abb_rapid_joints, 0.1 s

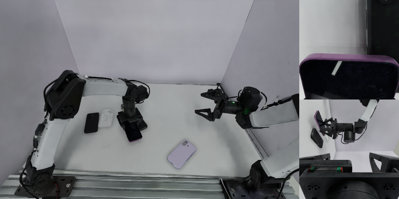R joints 3 86 27 58 -78 90, 280 -219 225, 16 99 0, 2 0 100, 99. L joints -45 126 97 -64 0 -71, 289 111 52, -3 3 -100, 44 -90 -4, 72. Camera -198 11 652, 76 0 -65, 1 -100 2
T_ROB_R: MoveAbsJ [3.2,85.7,27.1,57.7,-77.7,89.7], vmax, fine, tool0;
T_ROB_R: g_MoveTo 98.5;
T_ROB_L: MoveAbsJ [-45.2,125.7,97.3,-64.0,0.3,-71.4], vmax, fine, tool0;
T_ROB_L: g_MoveTo 71.6;

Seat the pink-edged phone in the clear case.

T_ROB_L: MoveAbsJ [-39.8,121.0,94.8,-64.0,0.9,-59.1], vmax, fine, tool0;
T_ROB_L: g_MoveTo 50.2;
